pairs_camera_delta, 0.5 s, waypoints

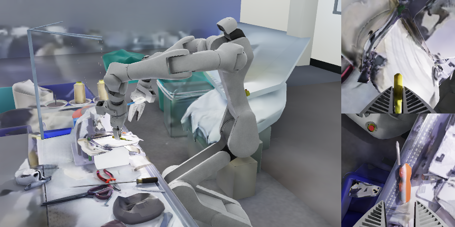R -210 27 2117, -31 88 37, -66 8 -75, 46. L -244 109 1741, -7 68 73, 22 -70 67, 13. Base. Camera 871, 0 -94 -34

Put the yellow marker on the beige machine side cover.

R: position x=+0 y=+0 z=+0 rotation rx=+0.1 ry=-0.2 rz=+0.1 grip=+1 | L: position x=-24 y=+12 z=+24 rotation rx=+1.0 ry=-14.9 rz=-10.5 grip=-13 | base forward=+0 left=+0 turn_left=+0.0
